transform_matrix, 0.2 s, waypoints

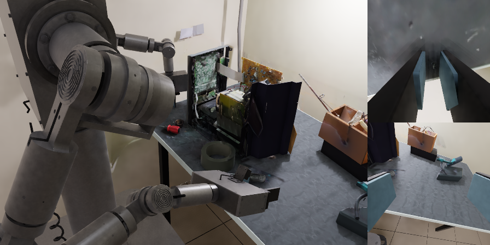R 310 -406 212, 93 0 -38, 10 -96 26, 82. L 510 343 13, 5 -2 -100, -93 37 -6, 15. Camera -144 -791 768, 45 71 -55, 84 -53 0
right matrix: 0.361 0.104 0.927 0.310 0.285 -0.959 -0.003 -0.406 0.888 0.265 -0.376 0.212; gripper: 0.082
left matrix: -0.369 -0.928 0.051 0.510 -0.930 0.368 -0.021 0.343 0.001 -0.055 -0.998 0.013; gripper: 0.015

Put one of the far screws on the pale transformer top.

left matrix: -0.369 -0.928 0.051 0.510 -0.930 0.368 -0.021 0.343 0.001 -0.055 -0.998 0.012; gripper: 0.002
